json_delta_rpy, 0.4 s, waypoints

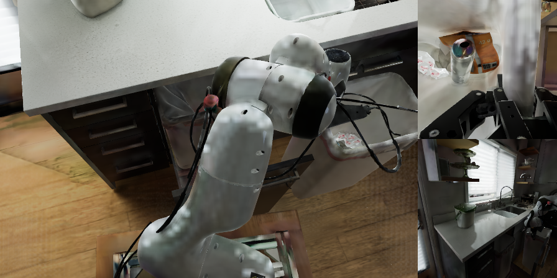R 422 -455 -201, -17 -12 -98, -14 99 -9, 21. Camera -47 -1 855, 41 -5 -91, -13 -99 0

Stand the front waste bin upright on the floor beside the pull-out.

{"arm": {"position": {"x": 6.5, "y": -13.2, "z": -147.0}, "rotation": {"roll": -1.9, "pitch": -2.3, "yaw": 0.6}, "grip": 0.00}}
